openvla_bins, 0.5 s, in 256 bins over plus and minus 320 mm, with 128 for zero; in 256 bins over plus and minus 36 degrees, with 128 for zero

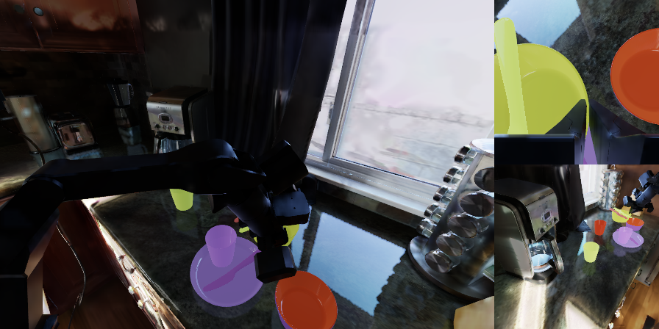R 68 158 423, 44 63 64, 9 67 -73, 0. Camera 478, 2 -88 -47

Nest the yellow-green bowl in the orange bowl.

142 154 90 127 161 145 0
